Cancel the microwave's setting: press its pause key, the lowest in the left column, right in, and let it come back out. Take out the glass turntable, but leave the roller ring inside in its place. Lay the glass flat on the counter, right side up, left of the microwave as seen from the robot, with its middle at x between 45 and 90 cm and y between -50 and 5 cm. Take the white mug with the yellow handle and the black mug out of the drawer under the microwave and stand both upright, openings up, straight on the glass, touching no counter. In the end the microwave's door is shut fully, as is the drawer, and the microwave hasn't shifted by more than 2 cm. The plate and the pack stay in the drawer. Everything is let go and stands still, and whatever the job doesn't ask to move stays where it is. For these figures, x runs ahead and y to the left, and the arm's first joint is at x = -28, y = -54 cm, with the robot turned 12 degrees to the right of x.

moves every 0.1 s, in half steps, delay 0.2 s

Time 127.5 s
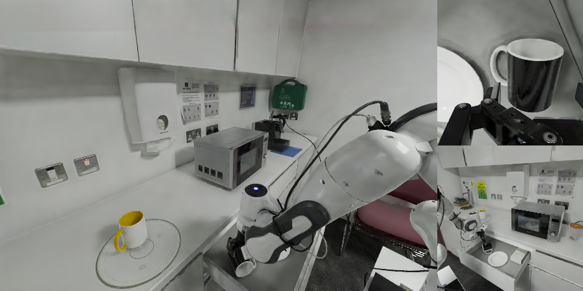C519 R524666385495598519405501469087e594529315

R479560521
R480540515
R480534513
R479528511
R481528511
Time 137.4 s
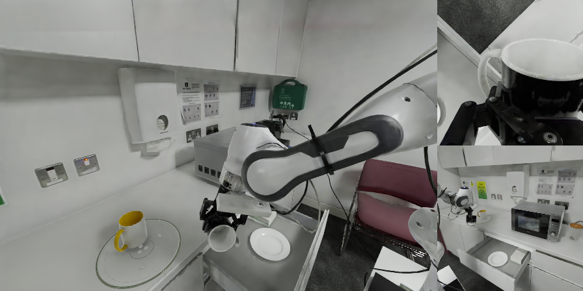C519 R495608354470595493405469489080e619512313

R384528465462526528490e422544493
R384534471460528528490e421548502
R385540477458530529490e421550510
R386544485454534527490e420552520
R390546492452536527490e421554528
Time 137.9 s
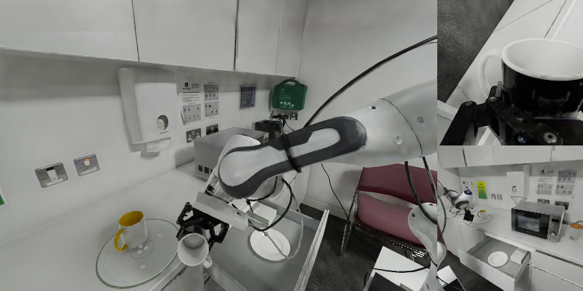C519 R476610343451583474413453514080e609518314

R393546502449538526490e424556536
R399546511449542524490e429556541
R404544522447544524490e432556547
R409542530445546522490e439556552
R417542539444548520490e444556555
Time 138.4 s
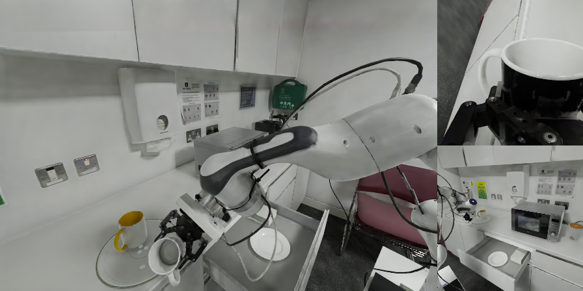C519 R458614339432563462428451549080e598525320

R424540548444548518490e448554558
R431538555446548516490e454552559
R440536558447548514490e460550559
R446534561449548512490e464548558
R453534562451546509490e470546555
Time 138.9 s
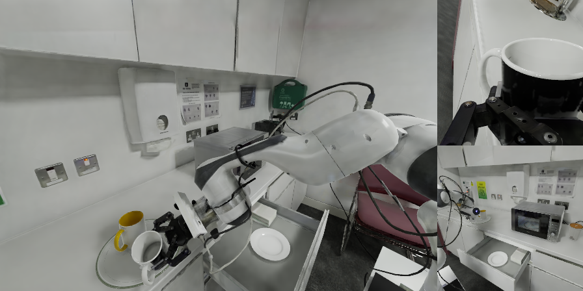C519 R446614344415539464450467580080e592531329

R461534561455542509490e473544553
R466536560458538506490e475542548
R474538554464534503490e478540544
R479540550470530502490e481536537
R484542541476524500490e482532531
